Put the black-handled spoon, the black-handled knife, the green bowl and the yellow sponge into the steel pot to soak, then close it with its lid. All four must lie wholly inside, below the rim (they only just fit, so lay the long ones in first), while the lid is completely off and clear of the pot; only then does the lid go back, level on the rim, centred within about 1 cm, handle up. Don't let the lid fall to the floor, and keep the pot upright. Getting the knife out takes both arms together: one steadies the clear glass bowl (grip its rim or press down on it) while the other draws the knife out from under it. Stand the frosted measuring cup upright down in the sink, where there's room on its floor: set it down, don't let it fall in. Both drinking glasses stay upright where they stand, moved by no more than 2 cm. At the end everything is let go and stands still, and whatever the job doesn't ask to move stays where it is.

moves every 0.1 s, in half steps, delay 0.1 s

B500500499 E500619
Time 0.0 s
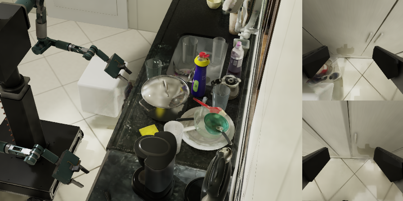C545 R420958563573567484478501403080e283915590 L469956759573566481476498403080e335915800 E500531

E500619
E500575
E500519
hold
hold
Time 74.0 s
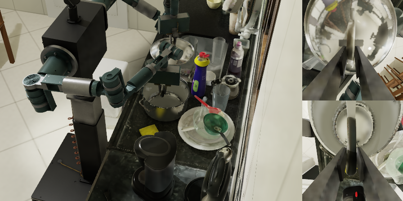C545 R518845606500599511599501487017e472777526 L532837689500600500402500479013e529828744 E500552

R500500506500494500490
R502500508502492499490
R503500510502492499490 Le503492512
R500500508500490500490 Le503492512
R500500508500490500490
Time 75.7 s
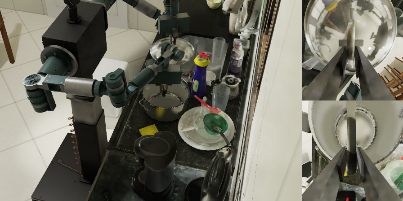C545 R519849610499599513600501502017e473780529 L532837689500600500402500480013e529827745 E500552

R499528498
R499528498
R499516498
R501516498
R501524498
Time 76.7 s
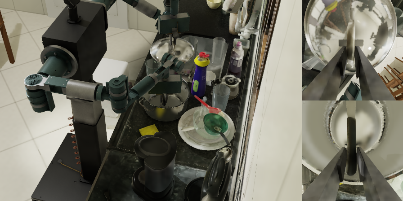C545 R519863608499599512600501503017e474787528 L532837689500600500402500480013e529827745 E500552

R499516498
R499516498
R500524500
R499528498
R499528498
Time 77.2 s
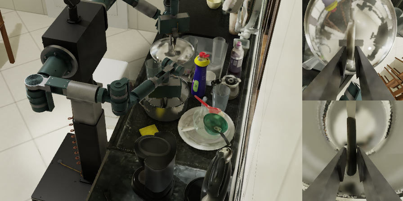C545 R519869608499599512600501503017e474790527 L532837689500600500402500480013e529827745 E500552

R499528498
R500528500
R500528500
R499516498
R498504499
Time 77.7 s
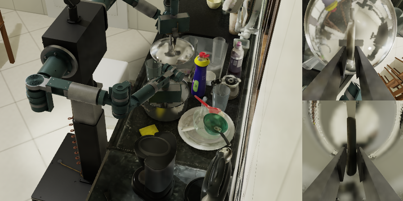C545 R520876607499599512600501503017e474794527 L532837689500600500402500480013e529827745 E500552

hold
R500500500499500498514
R500500500499500498512
hold
hold
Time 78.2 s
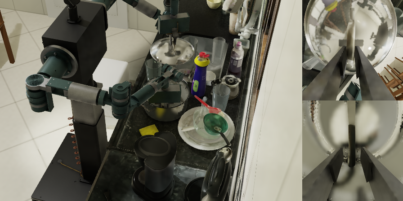C545 R519876607499599512600500503030e474794527 L532837689500600500402500480013e529827745 E500552

hold
hold
R500466500
R500430500
R502418501499500498506
R502418501499500498506
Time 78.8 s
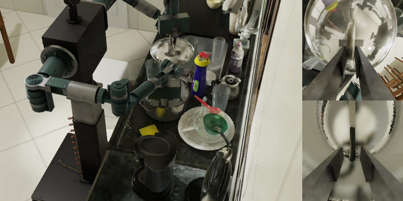C545 R519868607499599512600500503031e474789527 L532837689500600500402500480013e529827745 E500552

R502418501500500500505
R502418501
R502454501
R502490501
hold
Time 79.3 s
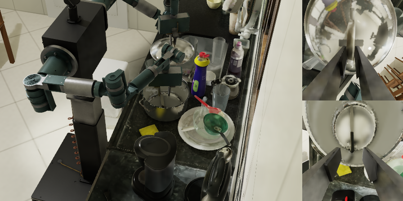C545 R520850607500599512600500503038e473780528 L532837689500600500402500480013e529827745 E500552

hold
R509500495501498498500e498502494
R538502487504496493500e497504488
R571504473508494485500e497508482
R600506452508492479500e494512473
R619506431507490473500e491516469
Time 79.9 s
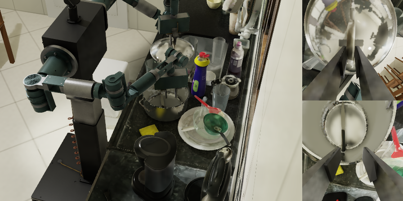C545 R531851603507598516599491508038e472782525 L532837689500600500402500480013e529827745 E500552

R630506410504488470500e490518465
R635508385499488467500e487518464
R629508372492490467500e487518464
R614508364488490468500e486518467
R593508364486492473500e486516467
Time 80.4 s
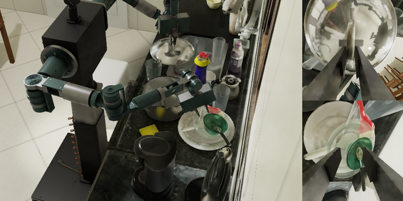C545 R569852572538591517589459522038e469786516 L532837689500600500402500480013e529827745 E500552

R572506377485494477500e488514474
R551506404487494483500e490512480
R529502442491498492500e495506489
R508502479e499502498
R501500496
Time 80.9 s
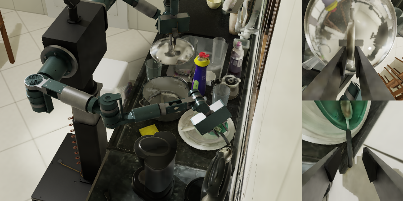C545 R582854550549587510582451529038e467789511 L532837689500600500402500480013e529827745 E500552

hold
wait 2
R503512497501498502500
R507522494501494502500
R508526493501494504500
R508526493501496504500
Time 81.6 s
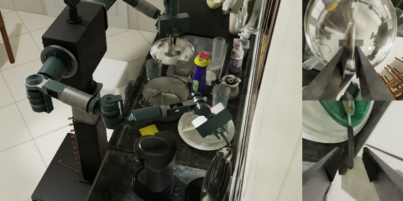C545 R583857549547587511582452532038e468791512 L532837689500600500402500480013e529827745 E500552

R505518496
R506518500
R511522503
R512524505
R512524505
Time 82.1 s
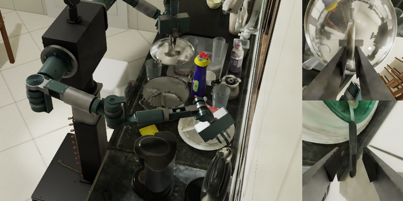C545 R585862548546588512582453532038e470794515 L532837689500600500402500480013e529827745 E500552

R507516504
R501506504
hold
R500500500501498502463
R501500498501498502463
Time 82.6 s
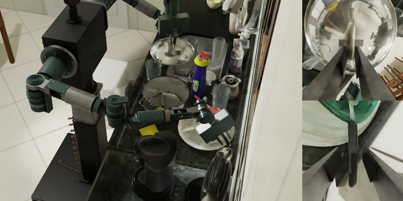C545 R586865549546588512582453533027e471796517 L532837689500600500402500480013e529827745 E500552

R502500499500500500485
R499500502500500500488
R500500500500500500488
R501500498500500500488
R500466492
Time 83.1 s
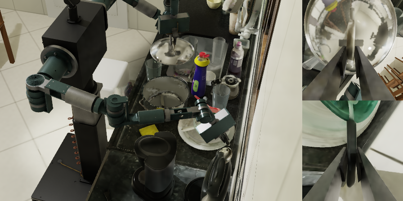C545 R586865549546588513582453533013e471795518 L532837689500600500402500480013e529827745 E500552

R498434486
R488424495
R474424510
R469426515
R469426515
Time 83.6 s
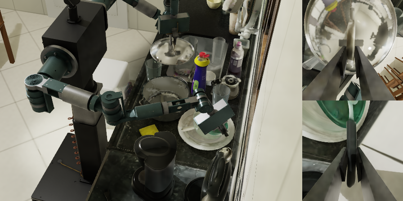C545 R582849550545588513582453533013e469788514 L532837689500600500402500480013e529827745 E500552

R484458509
R498490501
hold
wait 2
R496500507e501498502
R484500532504502505490e504496507
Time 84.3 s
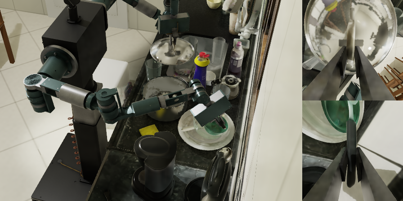C545 R579841552546588513582453533013e467783512 L532837689500600500402500480013e529827745 E500552

R471502563507504510490e509496516
R455502588510506514490e511494522
R440502607511508517490e512492526
R424504618511508522490e513490531
R411504622509510524490e514490533
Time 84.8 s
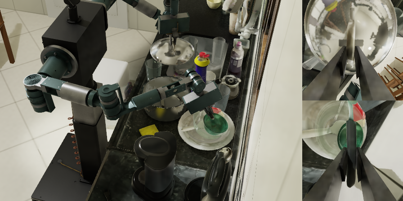C545 R567842572535592517590462523013e469782516 L532837689500600500402500480013e529827745 E500552

R399506617505512526490e513488536
R391506609502512527490e513488538
R387506596497512526490e511490536
R389506583494510523490e510490535
R395506567494510521490e507490531
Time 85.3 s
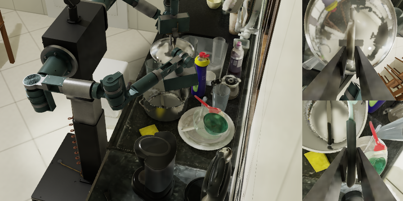C545 R538844601513598517598486510013e472779525 L532837689500600500402500480013e529827745 E500552

R406506551493510519490e506490527
R423504537491508513490e505492524
R443504525492506509490e503496518
R467502514495504506490e503498510
R489500505e501498504
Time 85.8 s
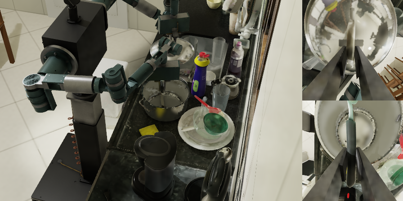C545 R517845612500600509600500502013e474777532 L532837689500600500402500480013e529827745 E500552

hold
hold
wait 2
R500512500
R500524500
R499528498
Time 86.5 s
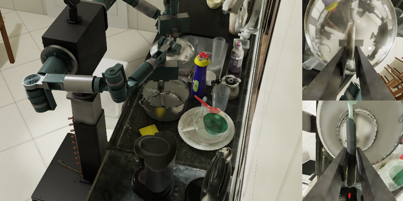C545 R516846612500600509600500502013e474777532 L532837689500600500402500480013e529827745 E500552

R500528500
R500528500
R498528501
R498528501
R500518500
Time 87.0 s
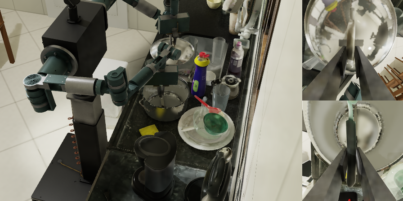C545 R516854612500600509600500502013e474781532 L532837689500600500402500480013e529827745 E500552

R499518498
R500524500
R498528501
R498528501
R500528500
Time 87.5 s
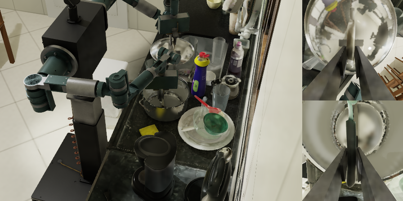C545 R516860612500600509600500502013e475784531 L532837689500600500402500480013e529827745 E500552

R500528500
R500528500
R498518501
R498518501
R500526500
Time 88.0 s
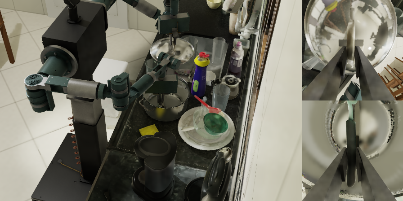C545 R516867612500600509600500502013e475788532 L532837689500600500402500480013e529827745 E500552

R500528500500498500490
R500528500
R498528501
R498528501
R500528500
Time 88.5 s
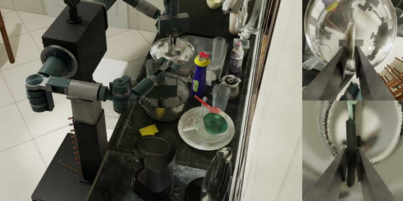C545 R516874612500600509600500503013e475791532 L532837689500600500402500480013e529827745 E500552

R500518500
R500506500
hold
R500500500500500500514
R499500498500500500514
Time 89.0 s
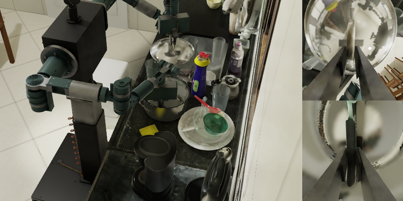C545 R516877613500600509600500503017e475793532 L532837689500600500402500480013e529827745 E500552

R500500500500500500506
hold
hold
hold
R500462500
R500424500
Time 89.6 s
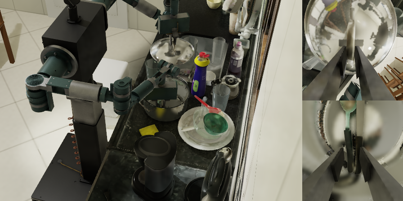C545 R515876612499600508600500503027e475792532 L532837689500600500402500480013e529827745 E500552

R502410499502500499505e496464495
R502412499502500499505
R502412501502500499505
R502412499
R502450501
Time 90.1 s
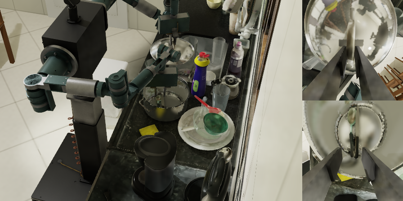C545 R515854612499600509600501504035e475783531 L532837689500600500402500480013e529827745 E500552

R502488501
hold
hold
R517500495499502498500e501500504
R559504481500504494500e502502506
R605508461500506487500e502506508
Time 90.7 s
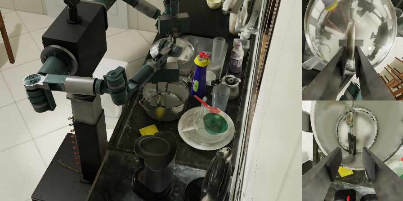C545 R519849611501600510600499502035e474780532 L532837689500600500402500480013e529827745 E500552

R639512434497508482500e503508510
R652516407494510481500e504508513
R639514392490510482500e503508512
R620512383489510484500e503510512
R586510402490506488500e502508508
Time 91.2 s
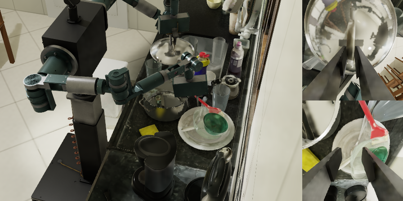C545 R559852586520598503598481495035e475782534 L532837689500600500402500480013e529827745 E500552

R548508438492504494500e502504506
R516504477e502502506
hold
hold
hold
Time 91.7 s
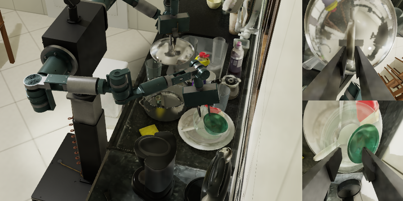C545 R565854577522597498597478494035e475783535 L532837689500600500402500480013e529827745 E500552

hold
R497510497
R494522493
R492526494
R496516493
R501518496
R506524498
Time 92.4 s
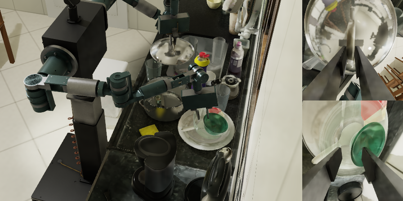C545 R564858577522598499597478494035e475785533 L532837689500600500402500480013e529827745 E500552

R504528501
R506528498
R504522501
R502512499
hold
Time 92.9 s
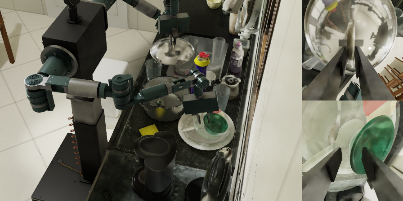C545 R565864576522598499597478494035e476788534 L532837689500600500402500480013e529827745 E500552

R500500500502500499495
R500500500502500499495
R499500502500500500490
R500500500500502500490
R500500500500500500490
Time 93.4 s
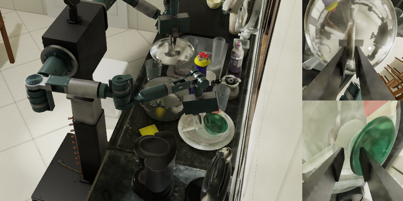C545 R566865576522597499597478494025e476789534 L532837689500600500402500480013e529827745 E500552

R500500500500500500490
R500500500500500500491
R500500500500500500492
R500500500500500500494
R500500500500500500495
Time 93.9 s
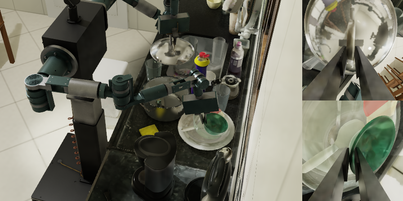C545 R566865576523597499597477494008e476789534 L532837689500600500402500480013e529827745 E500552

R500500500500500500495
R500500500500500500495
R500500500500500500495
R500500500500500500505
R501466502
R499432502
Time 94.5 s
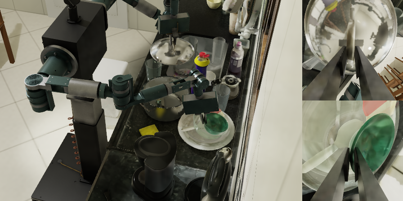C545 R565864576522598499597478494007e476788534 L532837689500600500402500480013e529827745 E500552

R493424511
R486428517
R479428521
R478428525
R489460514
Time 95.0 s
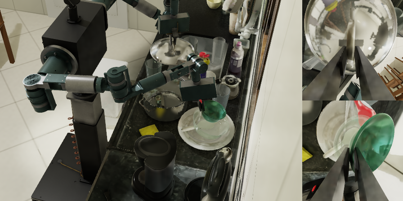C545 R561845580522598499597478494007e475779534 L532837689500600500402500480013e529827745 E500552

R499490502
hold
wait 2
R492500515e501498502
R470496555502498499500e500494508
R440492599502494499500e500490513
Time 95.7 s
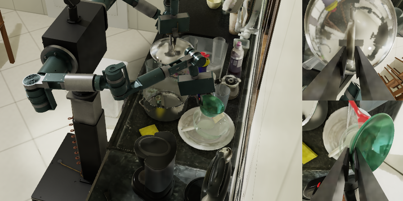C545 R559842584522598499597478494007e474776535 L532837689500600500402500480013e529827745 E500552

R410494625500492500500e501486518
R386500630500490500500e500484521
R374504616500490500500e499482519
R377508593498492501500e499484519
R396508566498494499500e499488517
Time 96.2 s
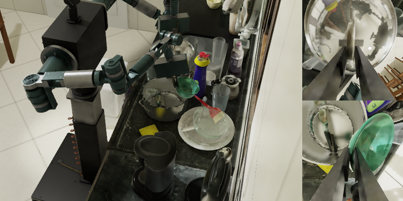C545 R531841615522598501598478500007e474773539 L532837689500600500402500480013e529827745 E500552

R434506536e499492511
R474504512e499496504
hold
hold
hold
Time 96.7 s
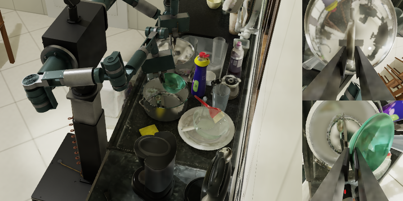C545 R518843622522597501597478502007e474771541 L532837689500600500402500480013e529827745 E500552

hold
R500510500499498502500
R500524500
R501528502
R498528501
R498528501
R500526500
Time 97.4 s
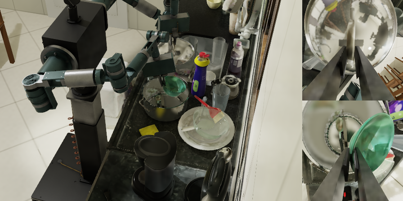C545 R519848622522598500598478503007e475774541 L532837689500600500402500480013e529827745 E500552

R500526500
R498526501
R498528501
R500526500e505526496
R500524500e505526496
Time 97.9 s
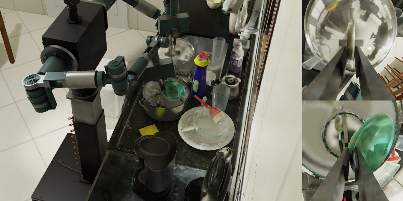C545 R519855621522598500598478503007e475777541 L532837689500600500402500480013e529827745 E500552

R496522501
R498518501
R500516500
R500516500
R498514501
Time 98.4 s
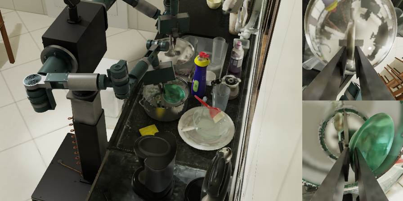C545 R519860622522598500598478503007e476781541 L532837689500600500402500480013e529827745 E500552

R498512501
R500512500
R500512500e501520498
R500510500e501520498
R498508501
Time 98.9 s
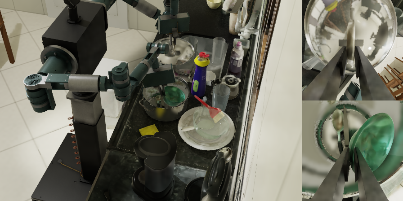C545 R519864622522598500598478503007e477784541 L532837689500600500402500480013e529827745 E500552

R500508500
R500508500
R498508501
R498508501
R500508500
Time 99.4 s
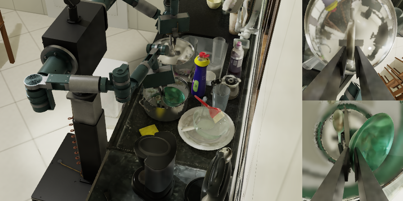C545 R519866622522598500598478503007e477786541 L532837689500600500402500480013e529827745 E500552

R500508500
R500508500e502518499
R500508500e502520499
R499508502
R500504500
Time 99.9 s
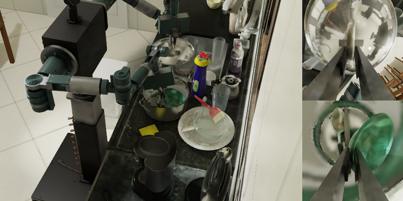C545 R519868622522598500598478503007e477789541 L532837689500600500402500480013e529827745 E500552

R500502500
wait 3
R500504500
R498506501
R500506500
R500508500
R500508500
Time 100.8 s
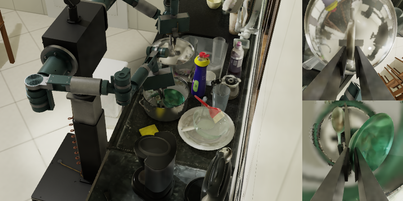C545 R519869622522598501598478503007e477790541 L532837689500600500402500480013e529827745 E500552

R500506500
R500506500
R500508500e499518498
R500506500e499518498
R498506501
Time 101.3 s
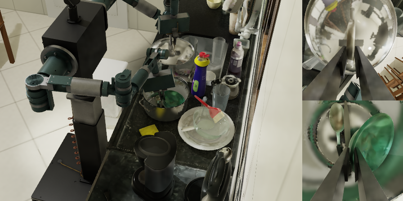C545 R519871622522598500598478503007e477792541 L532837689500600500402500480013e529827745 E500552

R500508500
R500506500
R500506500
R500508500
R500500500
